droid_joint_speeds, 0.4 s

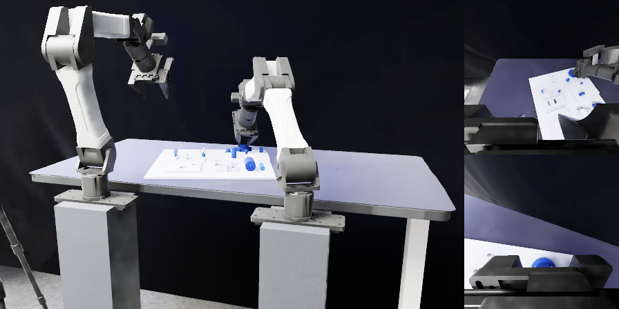R joints 24 142 119 -15 0 0, 583 15 40, 71 33 -62, 42 -91 0, 29. L joints -1 72 72 -41 1 -1, 338 241 230, 76 -3 -65, -2 -100 2, 73. Camera -881 -338 343, 94 25 -22, 26 -97 0

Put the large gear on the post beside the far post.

[0.17, -0.14, -0.21, 0.20, -0.01, 0.00, 1.00, 0.00, 0.00, 0.00, 0.00, 0.00, 0.00, 0.01]
